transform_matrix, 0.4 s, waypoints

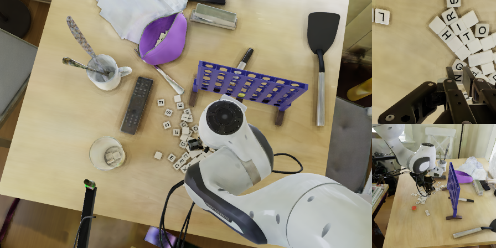R 430 210 55, -2 -1 -100, -62 79 0, 17. Camera 297 236 1051, 16 6 -99, 39 -92 1
matrix: -0.786 -0.618 -0.018 0.430 -0.618 0.786 -0.010 0.210 0.020 0.003 -1.000 0.055; gripper: 0.017

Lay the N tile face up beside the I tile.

matrix: -0.158 -0.987 -0.002 0.446 -0.987 0.158 -0.002 0.120 0.002 0.002 -1.000 0.060; gripper: 0.000
